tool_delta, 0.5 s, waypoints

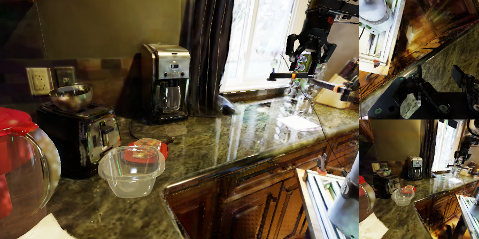R 384 82 647, -20 96 -22, -98 -18 9, 57. Camera 409, 2 38 93, 100 -5 0

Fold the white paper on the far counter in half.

R418437458498499537493
